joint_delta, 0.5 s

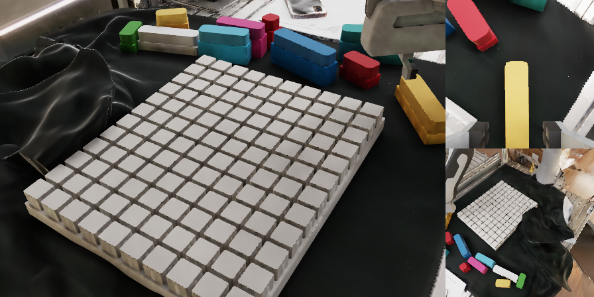R joints -15 52 -8 -80 7 132 -14, 680 -267 87, 0 -3 -100, 57 -82 2, 47. Camera 73 -330 425, 62 44 -65, 53 -84 -6

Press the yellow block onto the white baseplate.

R488514511521505486492500
